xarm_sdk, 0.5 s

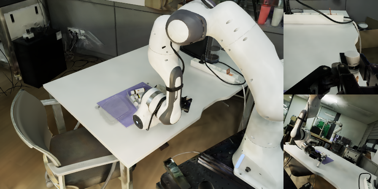R 448 -83 67, 17 -97 -15, -99 -17 0, 23. Camera -307 679 836, 69 -44 -58, -54 -84 0
arm.set_servo_cartesian([447.7, -82.7, 66.5, 178.8, -81.3, -78.9])
arm.set_gripper_position(221)

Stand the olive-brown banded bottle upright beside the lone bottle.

arm.set_servo_cartesian([447.6, -82.2, 67.6, 178.3, -80.8, -78.4])
arm.set_gripper_position(389)
